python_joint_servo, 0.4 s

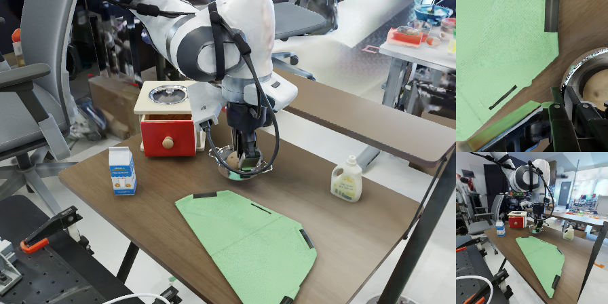R joints 28 47 -30 -102 33 140 16, 646 1 52, -1 -1 -100, 58 82 -1, 9. Camera 132 -454 568, 59 58 -57, 70 -72 0
arm.servo_j([0.496, 0.817, -0.531, -1.779, 0.570, 2.446, 0.273])
arm.gripper.move(0.009)

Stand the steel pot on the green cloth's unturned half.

arm.servo_j([0.507, 0.655, -0.542, -2.045, 0.577, 2.563, 0.165])
arm.gripper.move(0.000)
